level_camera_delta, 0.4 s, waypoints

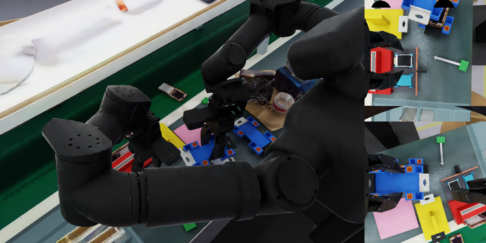R 91 780 529, -13 99 -5, -40 0 92, 53. L -105 800 463, -2 100 2, -72 0 -70, 53. Camera 862, 0 77 64, 100 0 0

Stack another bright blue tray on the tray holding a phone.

R496513492497493505487 L500500500500500500501
